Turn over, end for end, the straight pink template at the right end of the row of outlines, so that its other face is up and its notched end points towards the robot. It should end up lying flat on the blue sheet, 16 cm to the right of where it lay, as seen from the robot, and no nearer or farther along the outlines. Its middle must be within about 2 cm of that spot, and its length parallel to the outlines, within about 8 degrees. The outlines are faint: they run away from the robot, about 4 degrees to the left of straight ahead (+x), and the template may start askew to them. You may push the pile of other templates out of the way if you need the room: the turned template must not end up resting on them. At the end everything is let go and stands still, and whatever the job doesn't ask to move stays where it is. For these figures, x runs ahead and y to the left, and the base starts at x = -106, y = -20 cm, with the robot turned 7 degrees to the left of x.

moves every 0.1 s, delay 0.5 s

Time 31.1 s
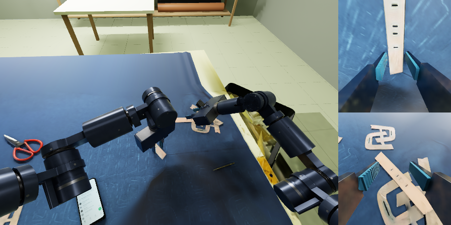C549 R528652379446571545564500577055e604614286 L489663336500600500575500566034e435594295 E500549

R499496487501498502500 L500494500500501499500
R499497487501498502500 L500488499500502499500
R499497487500498502500 L500489500500509495500
R499496487500498503500 L501491500501515491500
R498496487500497503500 L500494500501516491500
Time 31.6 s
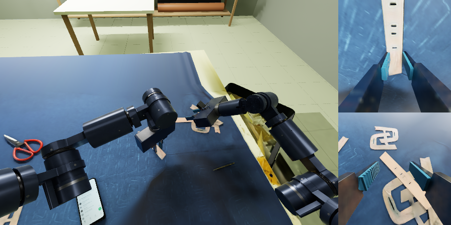C549 R528650375444570544563501578055e605616284 L489663336500600500575500566024e434594295 E500549

R498496487501497503500 L500494500502516491500
R498495487501497503500 L500494500502515491500
R498496487500497503500 L500495500503516491500
R497496488500497503500 L500494500504516490500e483514495
R497496488501497503500 L500494500504515490500e485514494
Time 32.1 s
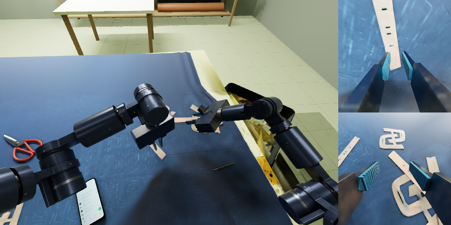C549 R527649368440568542559502581055e608619280 L490659336509600500585492553022e429597296 E500549

R497495487501497503500 L500494500504515491500
R497495487501497503500 L500494500505515491500
R496495488501497504500 L501494500506515490500
R496495488501496504500 L500494500506515490500
R496495488501496504500 L500494500506514491500
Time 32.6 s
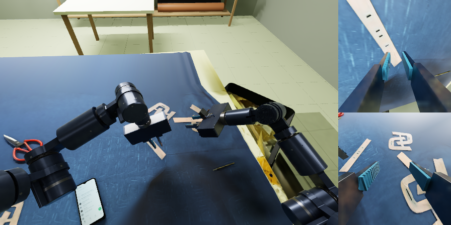C549 R525646361434564540554504584055e610622275 L490656336527596500594474523022e418603296 E500549

R495495488501496505500 L500494500507514491500
R495495488501496505500 L501494500508514490500
R495495488501496505500 L500494500508513490500
R494494489501496505500 L500494500509513491500
R494494489501496505500 L500494500509513491500
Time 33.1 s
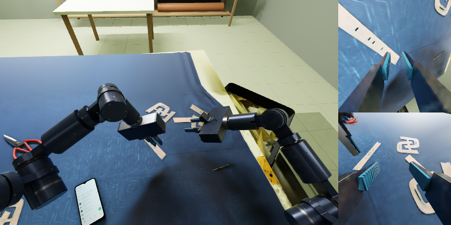C549 R523644354427558536548505588055e611625271 L490653337543590500590457492022e409608294 E500549

R493494489501495505500 L501494500509512491500
R493494489501495505500 L501495500510512490500
R493493490502495506500 L500495500511512490500
R492494490502495506500 L500494499511511491500
R492493491501495506500 L501494499511511491500
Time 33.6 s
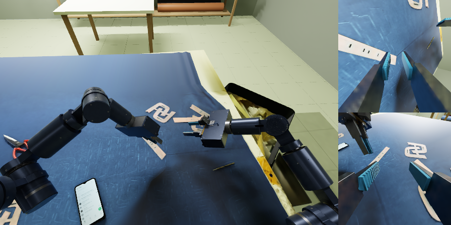C549 R520641348420551532541507591055e611628267 L491649337559581500575446462022e400612291 E500549

R492492491502495507500 L501494500511511490500
R492490492502495507500 L500494500512510490500
R492489493501495507500 L500495500512509491500
R493488495502495507500 L500494500512509491500
R494488495502495507500 L501492500513509490500
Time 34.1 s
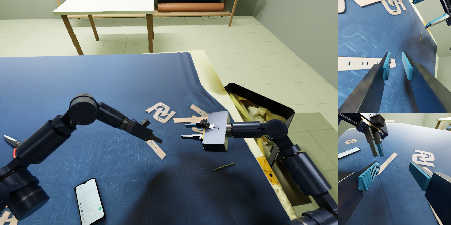C549 R517638343412541525531507595055e610630264 L491646337572569500553445435022e393615287 E500549

R494487495502494507500 L501492500513508490500
R494486496502494508500 L500492499513508491500
R495486497503495508500 L500492499514507491500
R495486497503495508500 L501492500514507490500
R496485498502494509500 L501492500514507490500
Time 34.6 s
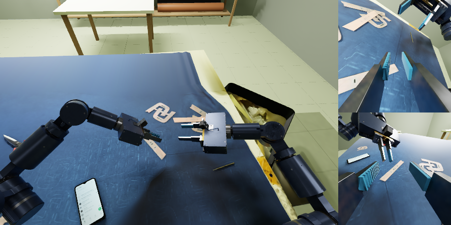C549 R513633339406529518521507598055e607631262 L492643337584555500528456415022e388619283 E500549

R497484498502494509500 L501491500514506490500
R498484499503494509500 L501491500515505490500
R499485499503494510500 L501491500515504491500
R499490500502496506500 L500495499508502495500
R499496500
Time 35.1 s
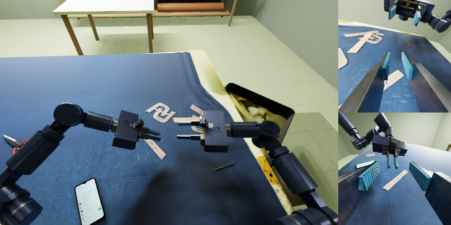C549 R510627337401514509510504599055e603630265 L492639337592539500509479403022e387622279 E500549

hold
hold
hold
R506499500 L500500500493498504528
R511499500 L500501500486496508528
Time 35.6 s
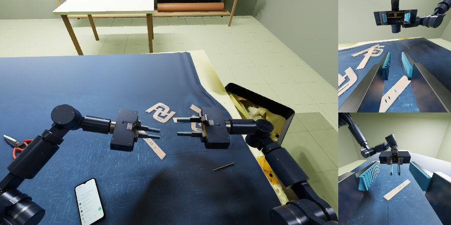C549 R509621337400501500500500600055e600628269 L492635337597526500500500400022e388624276 E500549

R514500500 L499503500486495509512
R514500500 L499505500487495509500
R514499501 L499506500487495509500
R513499501 L499506500486494509500
R513500500 L499506500486493509500
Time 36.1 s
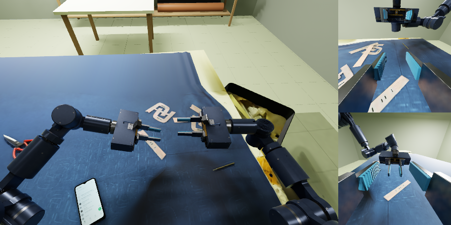C549 R510621336400501500500500600055e600628269 L493635337596530499502491400044e387624277 E500549

R514500500 L499505500487493509500
R514500500 L499505500488493509500
R514500500 L499505500488492510500
R514499500 L499506500488491510500
R514499500 L499506500488491509500
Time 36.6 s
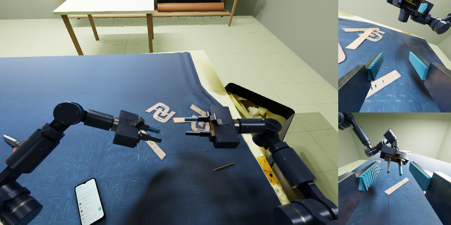C549 R517620336400501500500500600055e604628269 L492638337589545500517466408051e387620281 E500549

R513500501 L499505500488491509500
R513500501 L499505500489491509500
R514499500 L499505500489490509500
R514499500 L499505500489489509500
R514500500 L499506500490489509500
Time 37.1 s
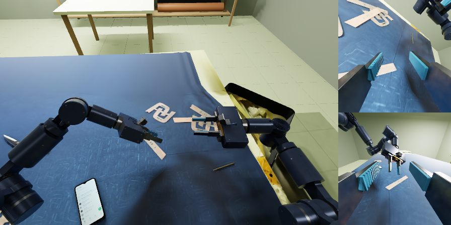C549 R524620336400501500500499600055e608628268 L491642337580560500538449423050e389617285 E500549

R514500500 L499506500490489509500
R513500500 L500505500490488509500
R513499501 L500505500491488509500
R514499501 L499505500492488509500
R514500500 L499505499492488509500
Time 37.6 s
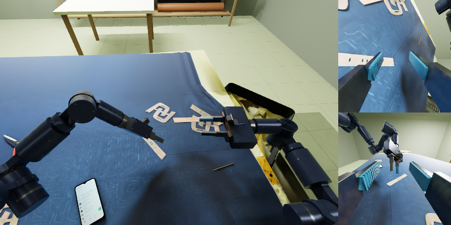C549 R531620336400501500500500600055e612628268 L491645337569573500561442445050e394613289 E500549

R508500500 L500502500495493505500
R502499500 L500502500496493505500
L499505500493488508500
L500505500493487510500
L500505500494487510500
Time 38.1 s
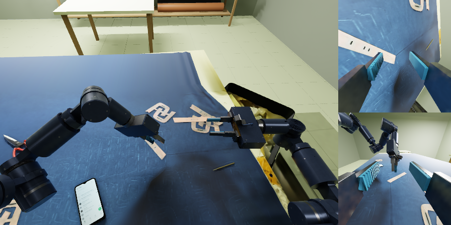C549 R538620336400501500500500600055e615627268 L490649337555583500580447472050e401610293 E500549

L499505500494486509500
L499505500494486509500
L500504500495486509500
L500504500496485509500
L500505500496485509500
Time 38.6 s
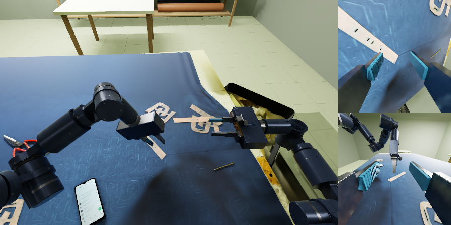C549 R540621336400501500500500600055e616627268 L490651336543590500590457496050e408607295 E500549

L500505500496485509500
L500504500497485509500e523492498
L500503500497485509500
L500503500498485509500
L500503500499485509500
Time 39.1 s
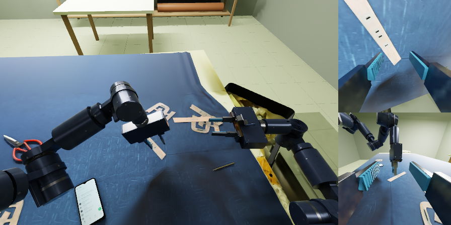C549 R540621336400501500500500600055e616627268 L489655336527596500593474526050e418603296 E500549

L500503500499485509500
L500502500499485509500
L500501500500492505500
L501501500
L500502500
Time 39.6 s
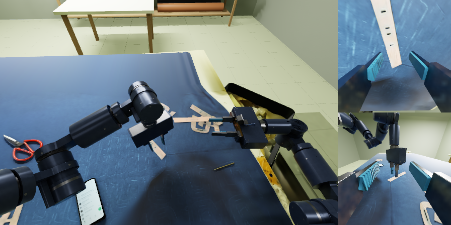C549 R540621336400501500500500600055e616627268 L489657336510599500584492553050e429598295 E500549

L500502500
L500502500
L499502500
L500502500
L500502500e498497503
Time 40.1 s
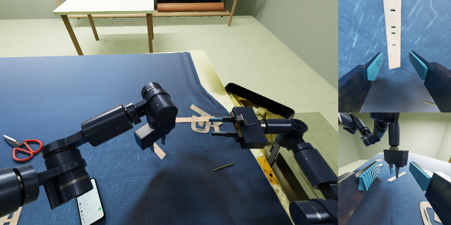C549 R540621336400501500500500600055e616627268 L489658336500600500575500566050e435593295 E500549

L500501500e497497503
L499501501
L500502500
L500502500
L500502500
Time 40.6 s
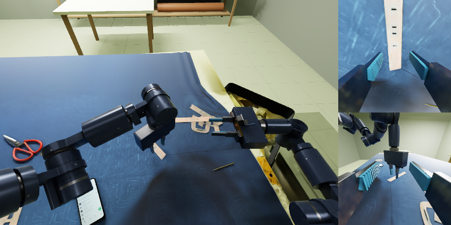C549 R540621336400501500500500600055e616627268 L489660336500600500575500566050e435594295 E500549

L500502500
hold
hold
hold
hold
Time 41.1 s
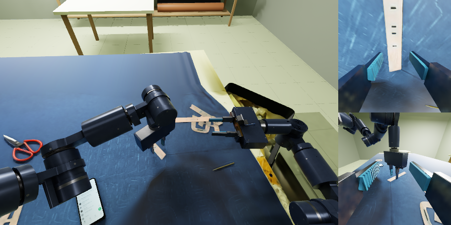C549 R540621336400501500500500600055e616627268 L489661336500600500575500566050e435593295 E500549

L499501500500500500483
L499502500500500500483
L499502500500500500494
L499501499
L498501499
L499502500
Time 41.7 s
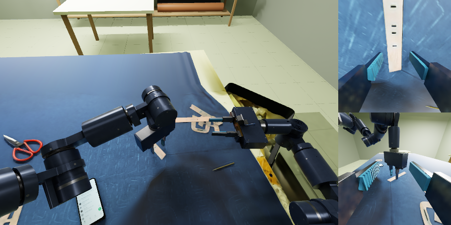C549 R540621336400501500500500600055e616627268 L489661336500600500575500566045e435594295 E500549

L499502500
L500502500
L500502500
L500502500
hold
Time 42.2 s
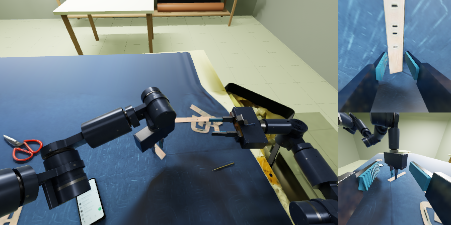C549 R540621336400501500500500600055e616627268 L488662336500600500575500566034e434594295 E500549

L500502500
L500502500
L500501500499500500487
L500500500499500500487
L500500500500500500492
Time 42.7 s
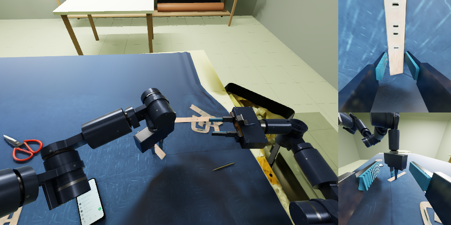C549 R540621336400501500500500600055e616627268 L488663336500600500575500566034e434595295 E500549

L499500500500500500493
L499499500500500500493
hold
hold
hold
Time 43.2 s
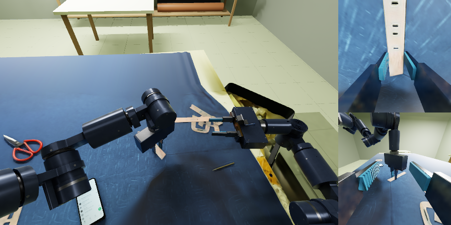C549 R540621336400501500500500600055e616627268 L488664336500600499575500566029e434594295 E500549

hold
L500494500500502500490
L501489500500503499490
L501489501501509495490
L501490501501515491490
L499493500501516491490
L500494500502516491490
L500495500502515490490
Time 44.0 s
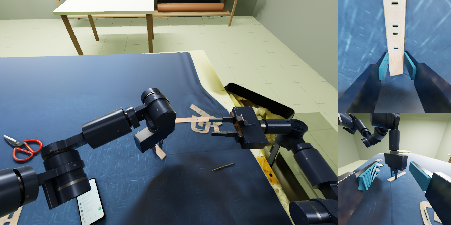C549 R540621336400501500500500600055e616627268 L489663336501600499576500565029e433595295 E500549

L500494500502515490490
L500494500504516491490
L500494500504516491490e485513495
R497504500 L500494500504515491490e486513494
R493509500 L501493500505514490490
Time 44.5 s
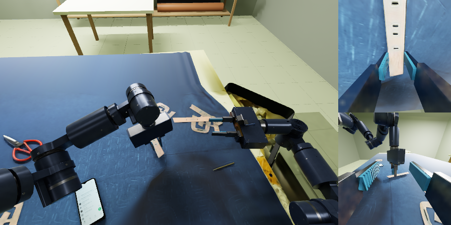C549 R540621336400501500500500600055e616627268 L489658336516599500590486541029e424600296 E500549

R491509500 L501493500506515490490
R489507500 L500494500506515490490
R488507500 L500494500507514491490
R488506500 L500494500508514491490
R488505500 L501494500508514490490
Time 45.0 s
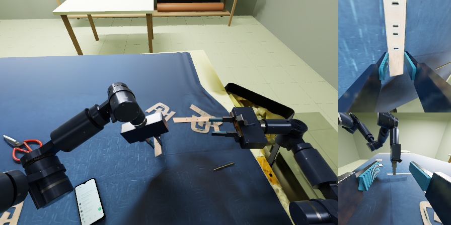C549 R539621336400501500500499600055e616627268 L489655336533594499594467511029e415605295 E500549

R488505500 L500494501508513490490
R487505499 L500494500509513491490
R487505499 L501494500509513491490
R487505500 L501494500509513490490
R487504500 L500494500510512490490
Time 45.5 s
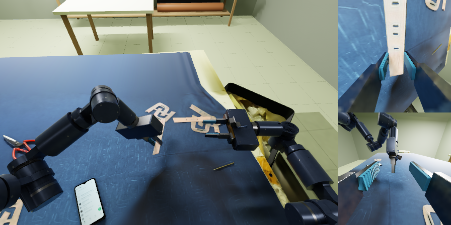C549 R534625337400500501501499600055e612628268 L490652336550587500585451480029e405610293 E500549

R487504500 L500494500511512491490
R487504500 L500494500511511491490
R487503499 L501494500511511490490
R487503499 L501495500511511490490
R486502500 L500494500512510491490
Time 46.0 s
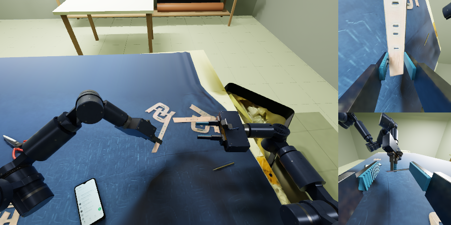C549 R527628337400500501501499600055e609628268 L490649337565576500566444450029e396614290 E500549

R486501500 L500494500513509491490
R487498500 L501493500513509490490
R488496500 L501493500512509491490
R492497499 L500495500507505495490
R492496499 L500494500507504494490
